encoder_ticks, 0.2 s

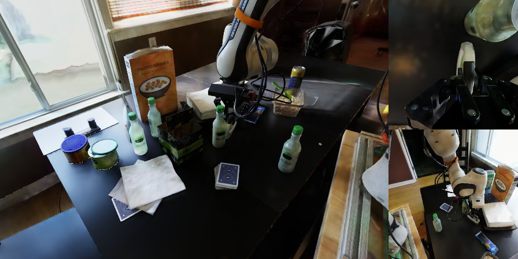R joints -2 29 -9 -135 13 163 56, 488 -110 62, 0 0 -100, 97 22 0, 20. Camera 202 507 517, 48 -64 -59, -81 -58 -4
2028,2380,1947,513,2193,3906,2690,20

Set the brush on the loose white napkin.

2042,2327,1926,483,2178,3880,2696,0
